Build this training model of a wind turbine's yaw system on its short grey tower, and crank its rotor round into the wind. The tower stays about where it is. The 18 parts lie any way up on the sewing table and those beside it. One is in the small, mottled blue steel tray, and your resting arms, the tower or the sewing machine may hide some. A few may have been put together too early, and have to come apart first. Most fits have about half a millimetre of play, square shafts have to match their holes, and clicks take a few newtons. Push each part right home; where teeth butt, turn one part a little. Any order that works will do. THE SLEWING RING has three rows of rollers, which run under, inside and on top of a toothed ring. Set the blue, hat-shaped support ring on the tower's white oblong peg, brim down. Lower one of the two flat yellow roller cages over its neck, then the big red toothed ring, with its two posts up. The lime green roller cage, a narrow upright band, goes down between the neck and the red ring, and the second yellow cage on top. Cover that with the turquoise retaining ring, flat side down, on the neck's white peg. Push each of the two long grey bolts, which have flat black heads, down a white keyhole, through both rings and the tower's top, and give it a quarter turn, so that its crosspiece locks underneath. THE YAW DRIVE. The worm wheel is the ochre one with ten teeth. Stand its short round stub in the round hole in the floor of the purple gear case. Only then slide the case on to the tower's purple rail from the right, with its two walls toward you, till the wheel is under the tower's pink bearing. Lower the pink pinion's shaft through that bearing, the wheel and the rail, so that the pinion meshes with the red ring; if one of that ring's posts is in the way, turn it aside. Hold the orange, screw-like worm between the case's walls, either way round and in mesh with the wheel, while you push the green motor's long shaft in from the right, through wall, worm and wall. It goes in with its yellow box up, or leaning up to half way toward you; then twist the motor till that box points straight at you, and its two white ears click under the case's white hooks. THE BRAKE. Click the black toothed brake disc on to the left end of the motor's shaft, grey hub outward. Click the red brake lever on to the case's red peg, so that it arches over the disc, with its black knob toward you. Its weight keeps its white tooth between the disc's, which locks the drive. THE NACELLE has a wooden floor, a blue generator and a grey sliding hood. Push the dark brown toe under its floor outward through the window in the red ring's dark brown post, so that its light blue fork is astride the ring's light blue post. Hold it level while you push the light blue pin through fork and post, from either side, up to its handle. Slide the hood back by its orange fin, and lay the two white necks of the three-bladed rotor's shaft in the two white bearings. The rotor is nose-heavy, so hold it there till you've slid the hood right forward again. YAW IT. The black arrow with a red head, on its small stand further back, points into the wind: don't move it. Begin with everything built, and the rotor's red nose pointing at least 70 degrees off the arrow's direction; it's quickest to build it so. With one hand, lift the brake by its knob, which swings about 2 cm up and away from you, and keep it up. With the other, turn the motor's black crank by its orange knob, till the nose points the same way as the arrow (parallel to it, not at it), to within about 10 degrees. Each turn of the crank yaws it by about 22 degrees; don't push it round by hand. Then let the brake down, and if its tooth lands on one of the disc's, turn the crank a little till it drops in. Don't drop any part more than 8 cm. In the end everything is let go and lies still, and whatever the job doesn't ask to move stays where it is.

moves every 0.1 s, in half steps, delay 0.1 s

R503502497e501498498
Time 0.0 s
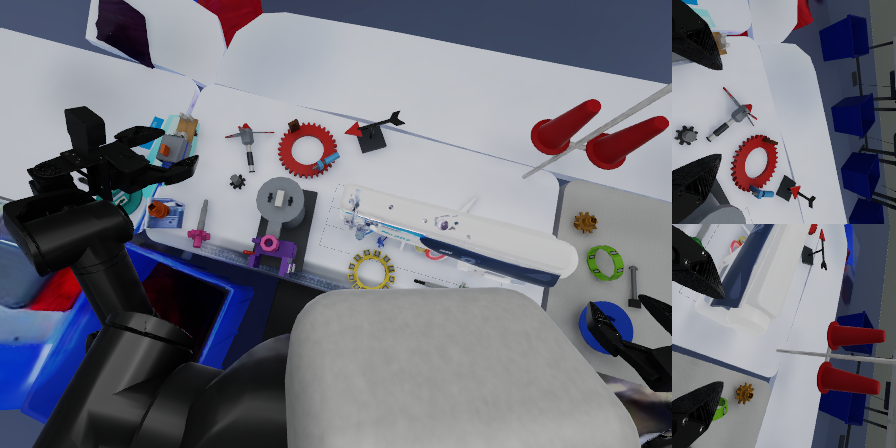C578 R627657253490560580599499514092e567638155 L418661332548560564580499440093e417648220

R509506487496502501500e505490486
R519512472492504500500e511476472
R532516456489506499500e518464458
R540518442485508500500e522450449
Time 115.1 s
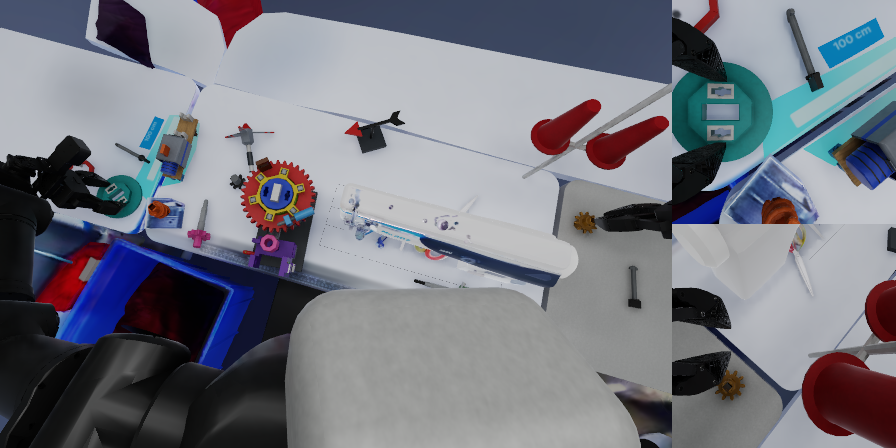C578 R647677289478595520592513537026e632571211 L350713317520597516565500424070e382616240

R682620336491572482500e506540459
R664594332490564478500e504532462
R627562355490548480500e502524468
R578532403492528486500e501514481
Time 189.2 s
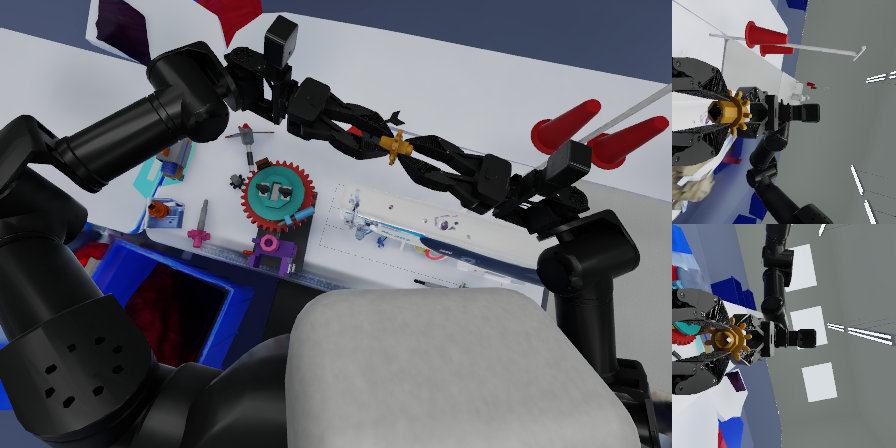C578 R524622310408494539537521590026e599640202 L520623311591509460462479410026e398603280

R500500500500500500512
R500500500500500500505
hold
hold
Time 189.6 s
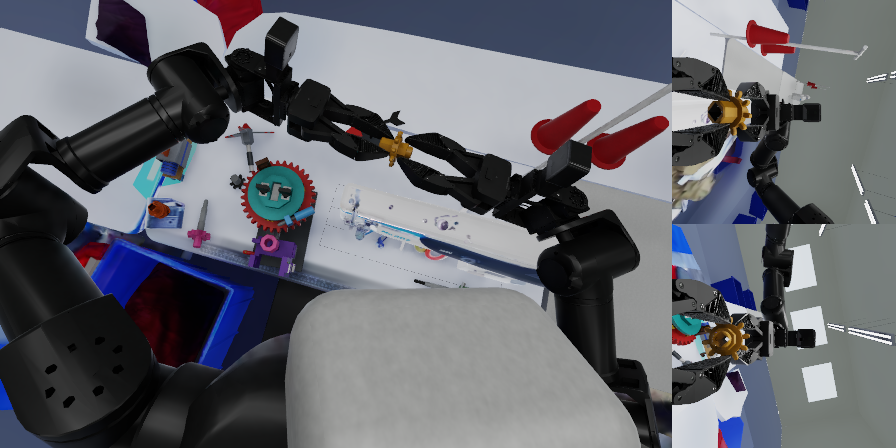C578 R524622310408494539537521590038e599640202 L520623310591509460462479410026e398603280

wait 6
R508500498
R515500494
R521504492
R519504493
R517504493
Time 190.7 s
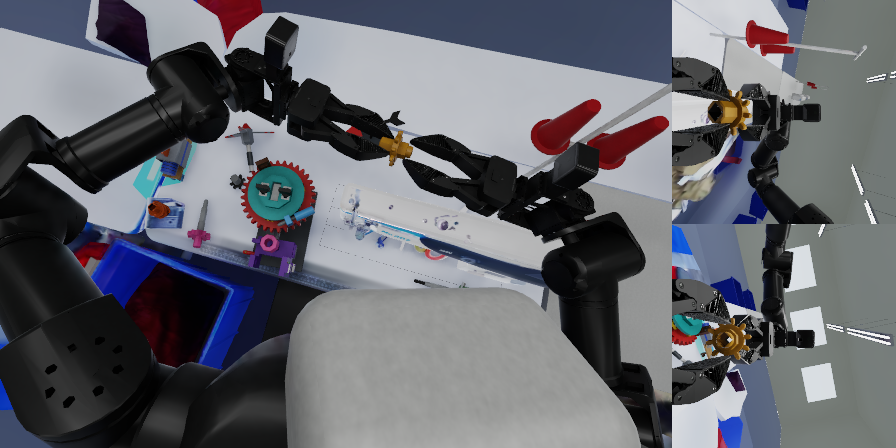C578 R526621309408493539537521590038e600640200 L520623310591509460462479410026e398603280

R515504494
R511504495
R512504497
R512502497
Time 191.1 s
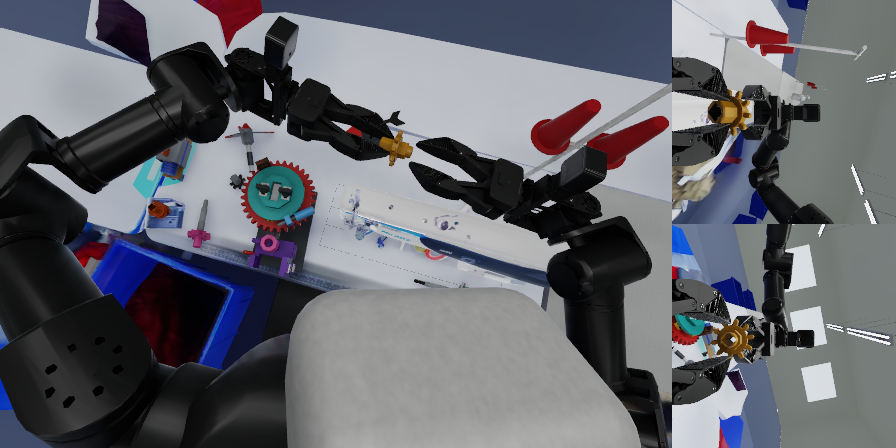C578 R528621308408493539537521590038e601639199 L520623310591509460462479410026e398603280

R512504497
R512504497
R510504497
R510504497
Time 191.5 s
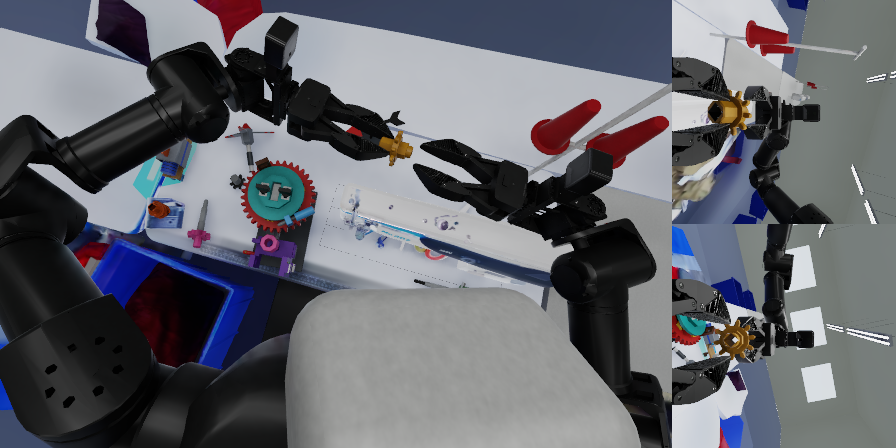C578 R530621307408493539537521590038e602639198 L520623310591509460462479410026e398603280

R510504497
R510504497
R510504497
R510504497
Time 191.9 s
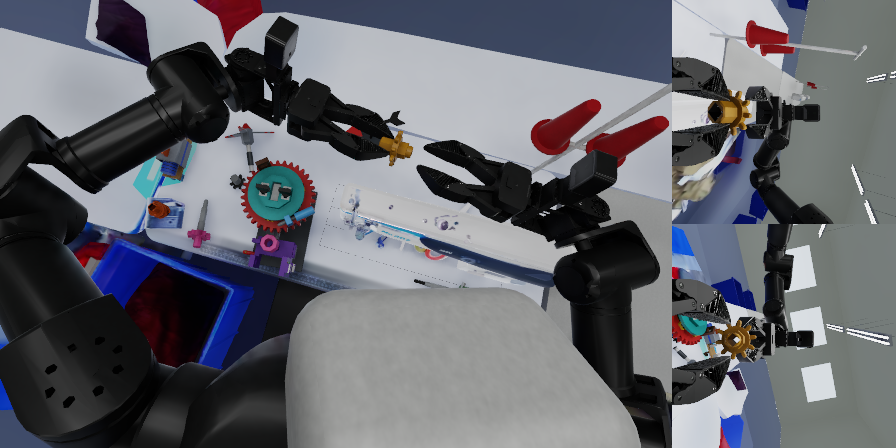C578 R532622306408493539537521590038e602638197 L520623310591509460462479410026e398603280

R510504497
R510504497
R510504497
R510504497
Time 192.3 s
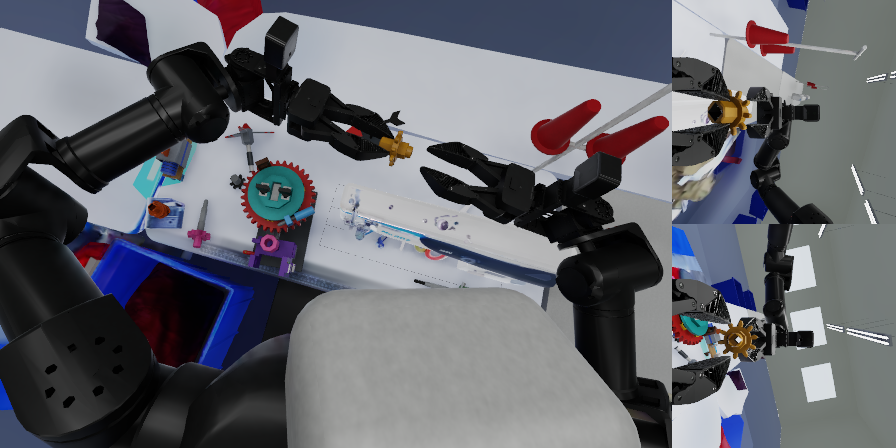C578 R533622306408493539537521590038e603638196 L520623310591509460462479410026e398603280

R506504498
R504504499
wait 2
R507498494e502498493
R520490474501502502500e504494470
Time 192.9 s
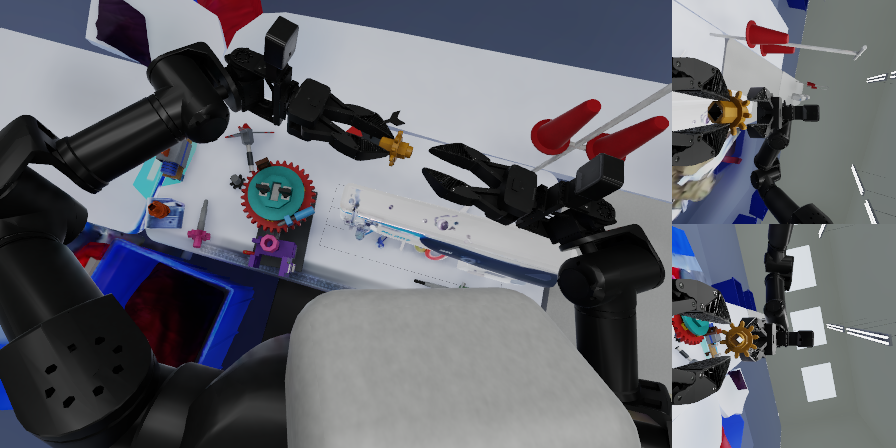C578 R534622305408493539537521590038e603638194 L520623310591509460462479410026e398603280

R534478448501504504500e507486440
R541472427e509476417
R535468414e511466408
R526468410e511458408
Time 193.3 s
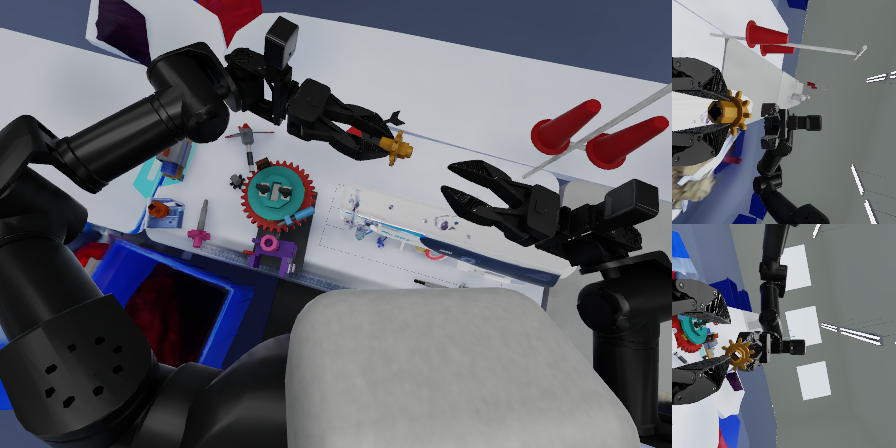C578 R540617294409491541538521590038e605634184 L520623310591509460462479410026e398603280

R512472414499498496500e511454418
R502478429498496494500e508458438
R496486455498496494500e507472463
R497496482e502488485
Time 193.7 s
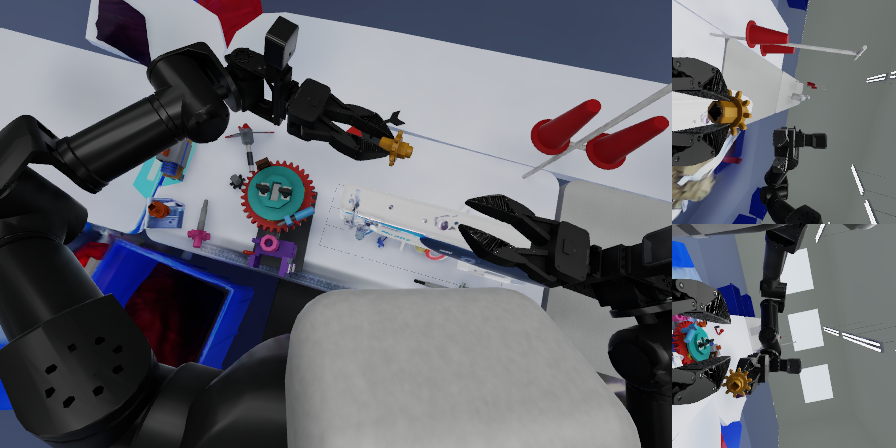C578 R542611279408493539537521590038e607627170 L520623310591509460462479410026e398603280

R498502494
hold
hold
hold
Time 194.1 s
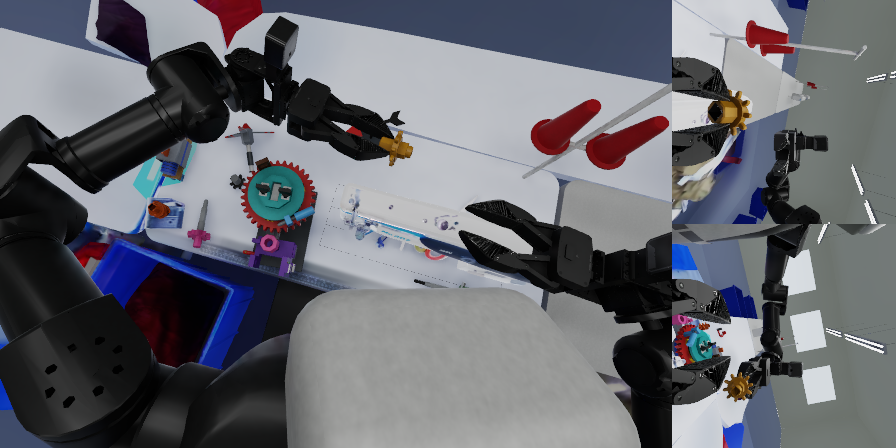C578 R542610278408494539537521591038e606626167 L520623310591509460462479410026e398603280

hold
R491520498490502509500e491502490
R467570492466508528500e470506465
R433632474434514549500e443504432
R398674442413516560500e424494410
R377674411406518560500e417480404
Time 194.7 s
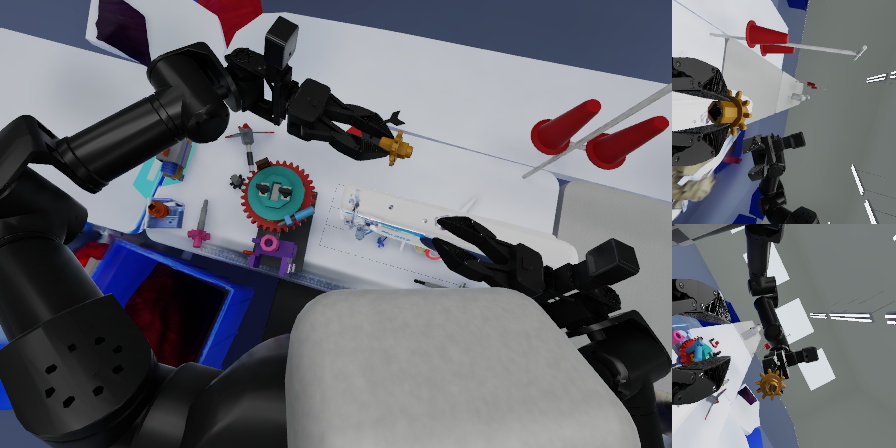C578 R533628275414487549535554576038e599626159 L520623310591509460462479410026e398603280

R378642400414514552500e425470414
R411584422443508534500e450474443
R459534463475504515500e479488477
R492506492495502503500
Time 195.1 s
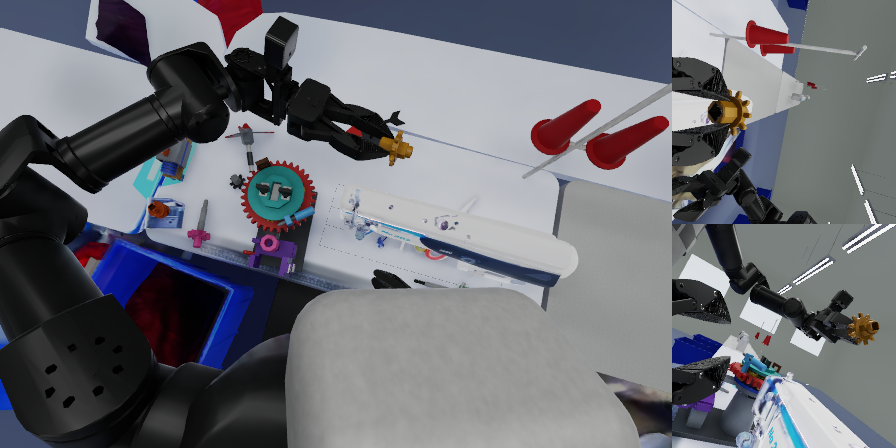C578 R514651260422490562518591538038e587622145 L520623310591509460462479410026e398603280

hold
hold
hold
R499516502496502501500e494506502
R488554509487506506500e472522503
